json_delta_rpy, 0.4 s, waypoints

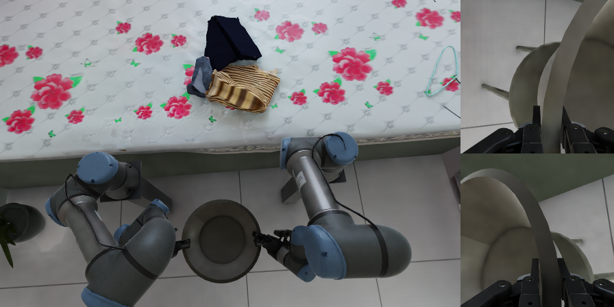R -248 -130 -200, 51 51 -69, 0 -80 -59, 19. L -255 192 -202, 21 -40 -89, 1 -91 41, 18. Camera -288 -22 1106, 32 -1 -95, -8 -100 -1

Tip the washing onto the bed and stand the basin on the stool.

{"right": {"position": {"x": 0.3, "y": 3.9, "z": -20.3}, "rotation": {"roll": 0.0, "pitch": -0.1, "yaw": -0.3}, "grip": 0.01}, "left": {"position": {"x": -2.6, "y": 4.4, "z": -20.8}, "rotation": {"roll": 0.0, "pitch": 0.0, "yaw": -0.8}, "grip": 0.00}}
